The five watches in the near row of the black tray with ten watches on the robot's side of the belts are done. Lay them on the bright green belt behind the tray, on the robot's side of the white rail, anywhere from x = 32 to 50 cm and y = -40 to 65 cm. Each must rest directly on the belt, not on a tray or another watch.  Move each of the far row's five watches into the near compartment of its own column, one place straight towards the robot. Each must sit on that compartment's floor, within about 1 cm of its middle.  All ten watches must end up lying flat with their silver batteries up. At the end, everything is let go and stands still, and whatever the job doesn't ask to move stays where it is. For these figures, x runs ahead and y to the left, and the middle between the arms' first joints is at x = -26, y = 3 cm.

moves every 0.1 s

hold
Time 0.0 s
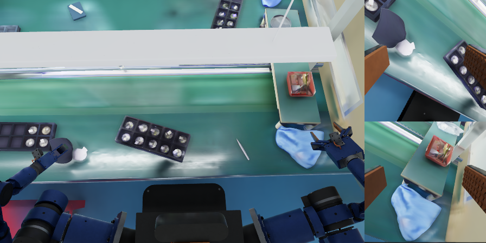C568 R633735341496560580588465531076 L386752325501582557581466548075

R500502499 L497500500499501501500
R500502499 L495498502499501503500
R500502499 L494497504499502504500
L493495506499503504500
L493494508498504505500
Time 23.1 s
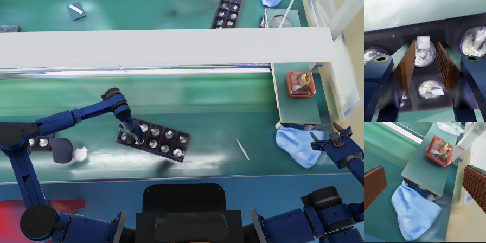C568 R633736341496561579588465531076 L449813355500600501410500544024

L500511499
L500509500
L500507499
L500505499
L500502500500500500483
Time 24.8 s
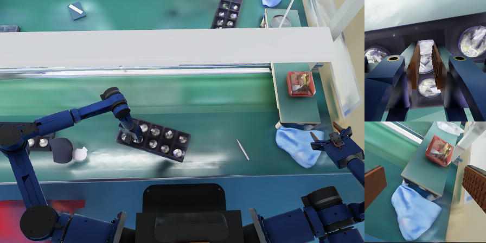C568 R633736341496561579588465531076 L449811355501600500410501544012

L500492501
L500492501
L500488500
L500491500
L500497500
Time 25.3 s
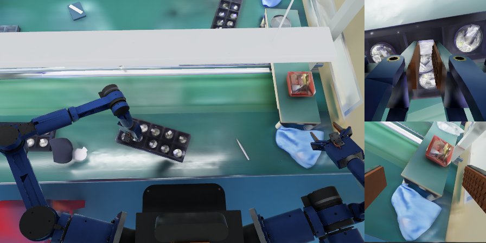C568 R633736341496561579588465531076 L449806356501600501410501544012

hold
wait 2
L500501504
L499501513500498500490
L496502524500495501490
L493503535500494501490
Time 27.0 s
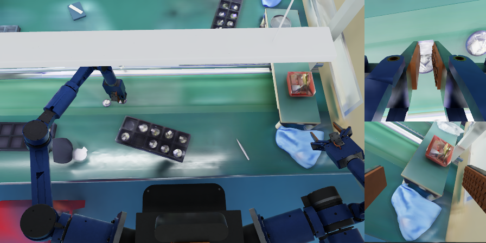C568 R633736341496561579588465531076 L427809407500600501401500512012

L491500510
L497500503
hold
hold
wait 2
L500505501
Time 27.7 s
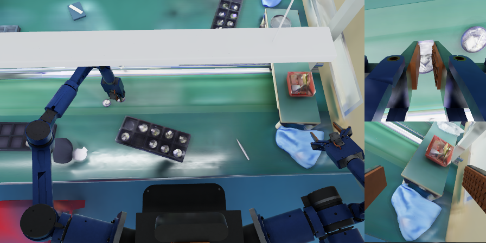C568 R633736341496561579588465531076 L425809408500600501401500511012

L500510501
L501511500
L500511500
L500511499
L500511499
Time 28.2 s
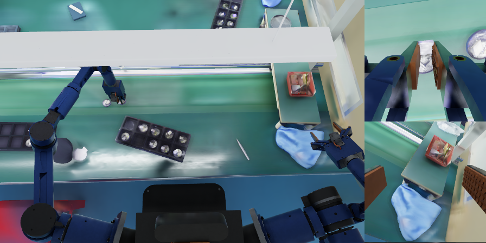C568 R633736341496561579588465531076 L425815408500600500401500511012

L500511500
L500511500
L500507500
L500504500
L500504500
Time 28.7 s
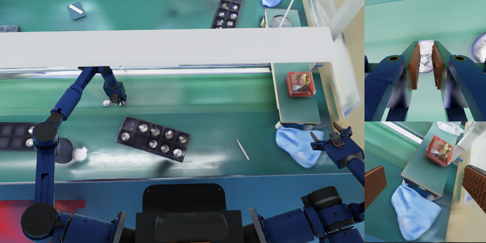C568 R633736341496561579588465531076 L425819408500600500401500511012

L500503499500500500514
L500501500500500500513
L500500500500500500510
hold
hold
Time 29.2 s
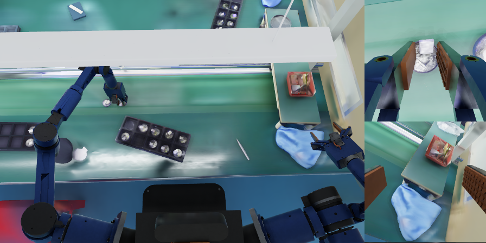C568 R633736341496561579588465531076 L425820408500600500401500511023

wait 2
L500496501
L499491501
L499490500
L501490500
L500490501
L500490501
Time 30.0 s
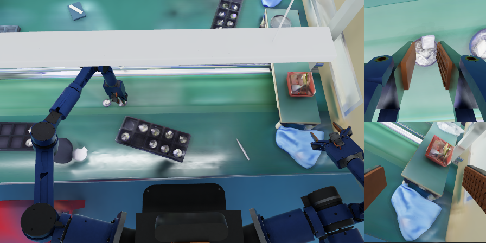C568 R633736341496561579588465531076 L426815408500600501401500511023

L500490500
L500490500
L500494500
hold
hold
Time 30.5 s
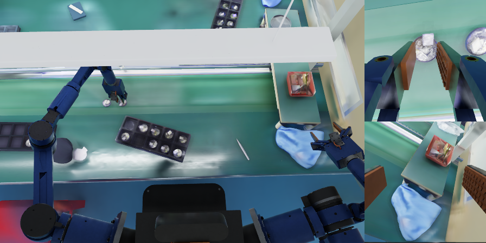C568 R633736341496561579588465531076 L426812408500600501401500511023

hold
L501500499500502500500
L506500495500508500500
L513500490500515500500
L518500485500523500500
L521500481500529500500
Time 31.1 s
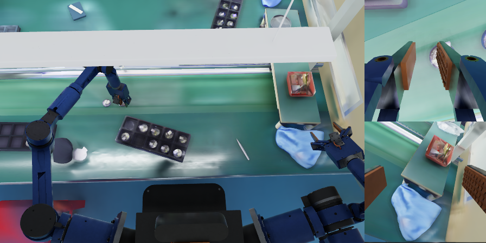C568 R633736341496561579588465531076 L432812402500600500408500539023

L525500476499533500500
L525500473500535500500
L526500470500537500500
L524498469500537500500
L523498468500536500500
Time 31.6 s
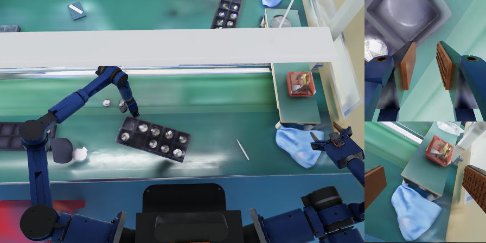C568 R633736341496561579588465531076 L446812387500600500455500589023

L519498469500533500500
L517498471500530499500
L513499475500525499500
L508499482500518500500
L505499490500511500500
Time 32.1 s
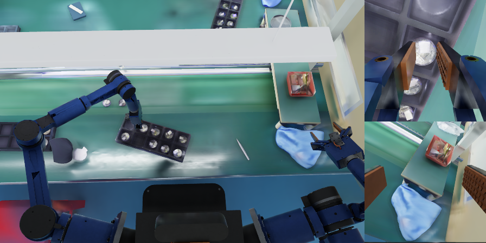C568 R633736341496561579588465531076 L453811374500600500499500600023

L502500496500504500500
hold
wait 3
L500505499
L500511499
L499509499
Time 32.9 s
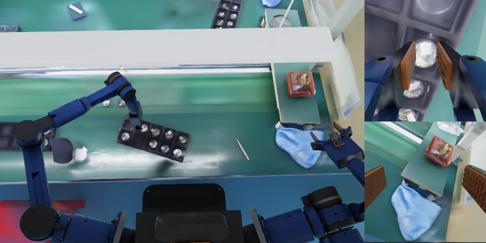C568 R633736341496561579588465531076 L453813374500600500501500600023

L499508499
L500509500
L500507499
L500505499
L500505500
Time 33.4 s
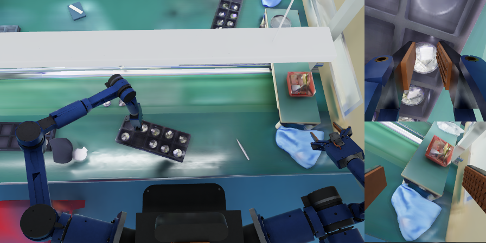C568 R633736341496561579588465531076 L453816374500600500501500600023

L500503500500500500484
L500500500500500500484
L500500500500500500491
L500500500500500500495
L500500500500500500495
L500500500500500500495
L499496500
L498491500
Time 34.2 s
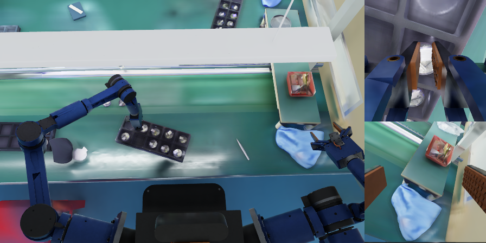C568 R633736341496561579588465531076 L453816374501600500501500600012

L498489500
L499488500
L500487501
L500487501
L500492501
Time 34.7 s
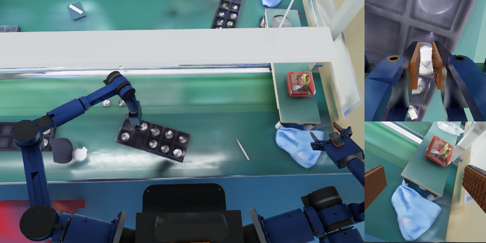C568 R633736341496561579588465531076 L453810374501600500501500600012

L500498501
hold
hold
L498501494500502500490
L496501489500504500490
L496501492
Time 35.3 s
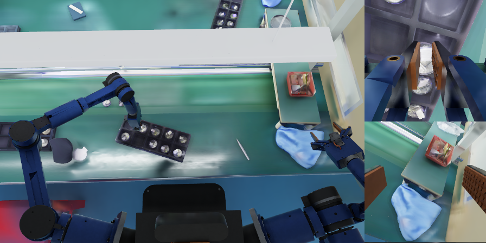C568 R633736341496561579588465531076 L452810371500600500505500600012

L496500492500503500490
L495500489500504500490
L497500493
L497500492500502500490
L495500489500504500490
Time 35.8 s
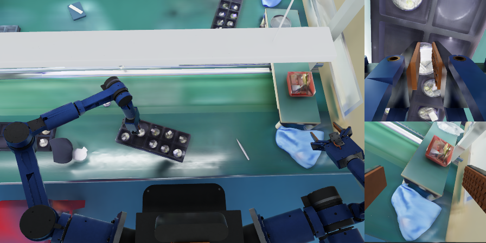C568 R633736341496561579588465531076 L450810366500600500510500599012

L496500492500503500490
L496500492500503500490
L496500489500504500490
L497500493
L497502493500502500490
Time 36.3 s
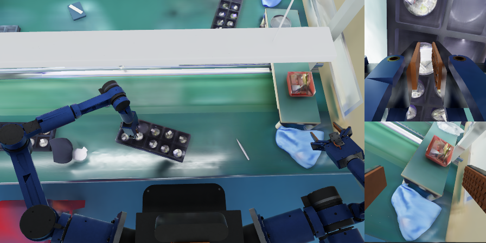C568 R633736341496561579588465531076 L448810361500600500516500599012

L496503490500504500490
L497507492
L499510496
L500506497
L500506499
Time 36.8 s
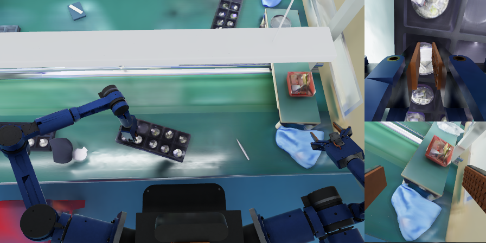C568 R633736341496561579588465531076 L447813359500600500519500598012

L500509501
L500509500
L500505500
L500504500
L500505500
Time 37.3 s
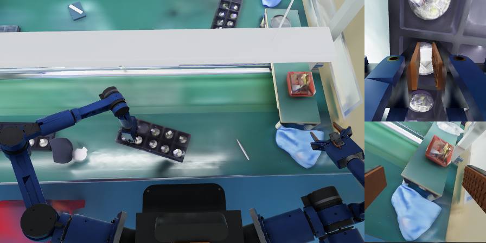C568 R633736341496561579588465531076 L447816359500600500518500598012

L500503500500500500514
L500501500500500500513
L500500500500500500510
hold
hold
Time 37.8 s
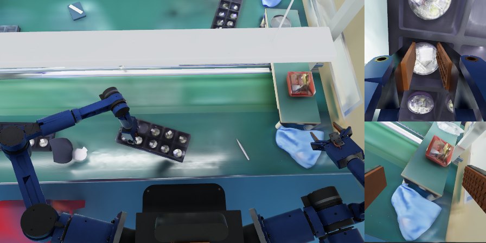C568 R633736341496561579588465531076 L447817359500600500519500598023

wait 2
L499496500
L499492501
L499490501
L500489501
L500489500
L500489500
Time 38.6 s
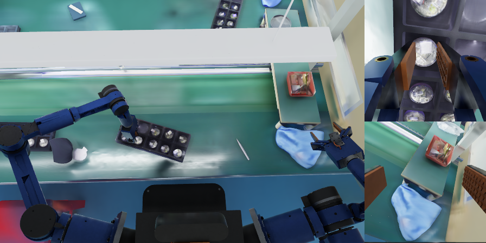C568 R633736341496561579588465531076 L447812359501600500519500598023

L500494501
hold
hold
hold
L520500493499502497500
L558499480498506491500
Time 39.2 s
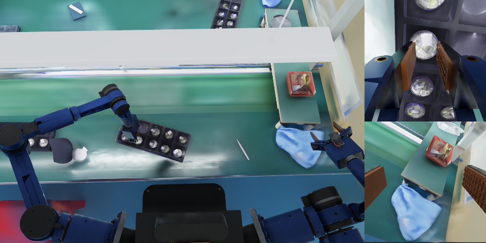C568 R633736341496561579588465531076 L453811357504600499521500598023

L563499476498507491500
L530500487499503496500
L506500497
hold
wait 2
L499503502500499500500
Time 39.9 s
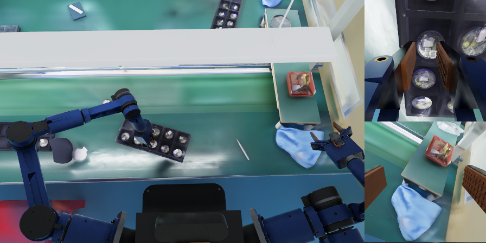C568 R633736341496561579588465531076 L466811352510599497525500597023

L498506503500497500500
L499508502
L499510500
L500510499
L500509500
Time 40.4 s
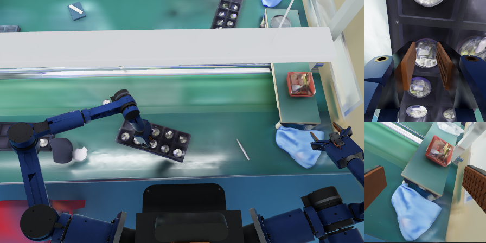C568 R633736341496561579588465531076 L465815353511599498522500597023

L500507500
L500505500
L500502500500500500484
L500501500500500500484
L500500500500500500491
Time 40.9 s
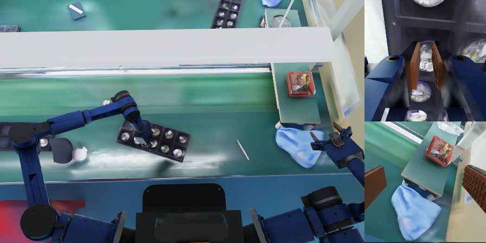C568 R633736341496561579588465531076 L465816353510599498522500597013

L500500500500500500495
L500500500500500500495
L500500500500500500495
L499496500
L497491500
L498489500
L499488501
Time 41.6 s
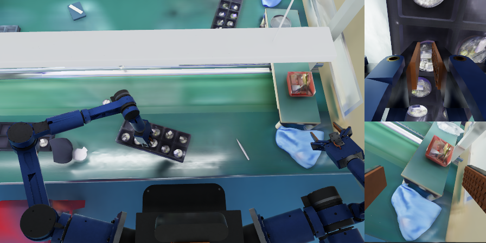C568 R633736341496561579588465531076 L465813353511599498523500597013

L500487501
L500487501
L500487500
L500487500
L500487501
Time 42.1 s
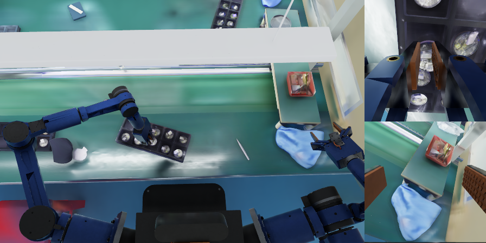C568 R633736341496561579588465531076 L465806353511599498523500597013

L500487501
L500487500
L500488500
L500493501
L501498501
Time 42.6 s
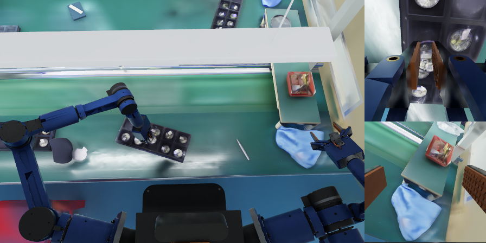C568 R633736341496561579588465531076 L465801353511599498523500597013

hold
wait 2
L500501503500499500490
L500503513500496500490
L499505525500493500490
L498508536499490500490
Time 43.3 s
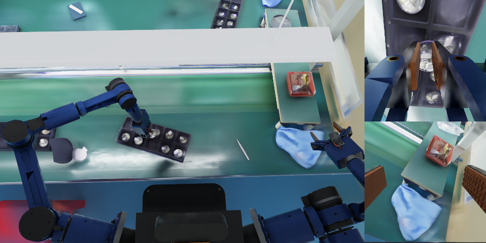C568 R633736341496561579588465531076 L464802362511599499514499599013

L495510544499487500490
L492512549500485500490
L489514551500484500490
L485515551499483500490
L481515549500483500490
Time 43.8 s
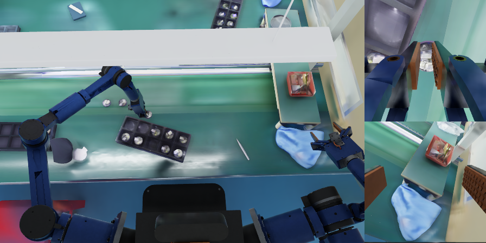C568 R633736341496561579588465531076 L457809390511599502484500599012

L478515545500483500490
L477515539500485500490
L477513534501486500490
L480511525500489500490
L484508518500492501490
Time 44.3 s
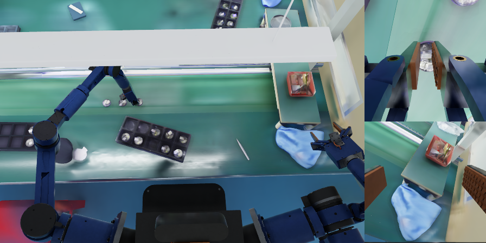C568 R633736341496561579588465531076 L445815408510599505460499592012

L492504510500495501490
L498501503
hold
hold
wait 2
L500505500
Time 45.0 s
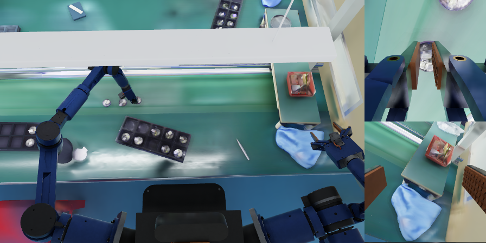C568 R633736341496561579588465531076 L444816410509599505457499590012

L500508501
L500507500
L500506499
L500503500500500500514
L500500500500500500513
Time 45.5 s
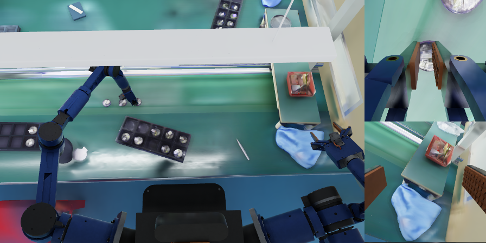C568 R633736341496561579588465531076 L443819409509599505457500590018

L500500500500500500510
hold
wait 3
L500496500
L499492501
L499491501
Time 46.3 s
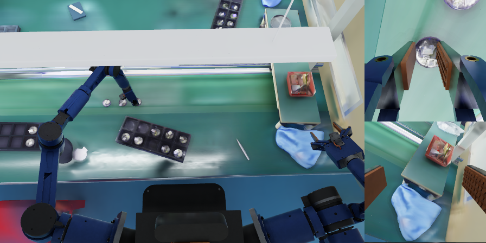C568 R633736341496561579588465531076 L444818409509599505458499591023

L500490501
L500489500
L500489500
L500490501
L500490501
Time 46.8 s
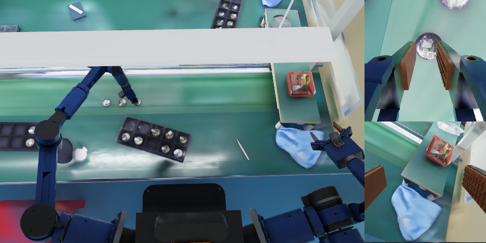C568 R633736341496561579588465531076 L444812409509599505458499591023

L500494500
hold
hold
hold
L504500495500503500500
L516501482500512501500
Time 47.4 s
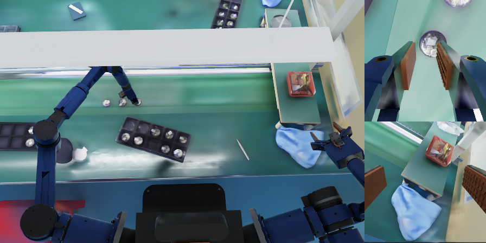C568 R633736341496561579588465531076 L446811407509599504462500592023

L529501465499522503500
L536500452499529504500
L537499444500533504500
L532498441500533504500
L525498444500531504500
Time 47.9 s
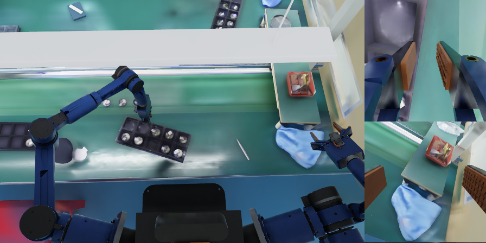C568 R633736341496561579588465531076 L464811379503600500519500598023

L518498455501525503500
L510498473501515502500
L503499491500505500500
hold
hold
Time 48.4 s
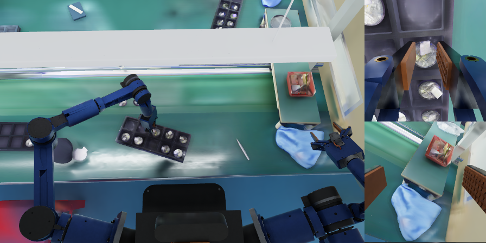C568 R633736341496561579588465531076 L468811370501600500537499593023

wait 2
L501504497
L503508495500499500500
L502510498
L500511500
L500507500
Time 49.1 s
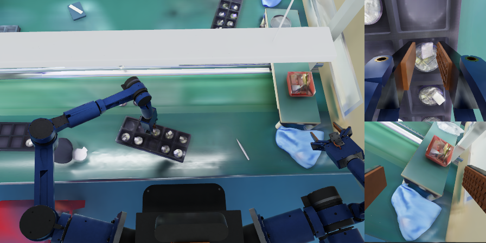C568 R633736341496561579588465531076 L468814369501600500535499594023

L500505500
L500507500
L500507500
L500505500
L500502500500500500484
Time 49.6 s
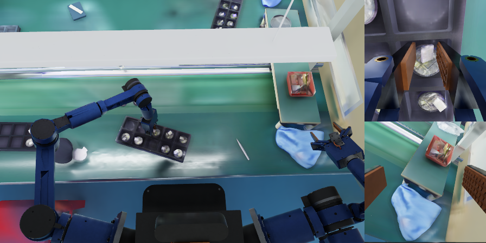C568 R633736341496561579588465531076 L468817369501600500535499594020

L500501500500500500484
L500500500500500500491
hold
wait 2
L499496500
L498492500
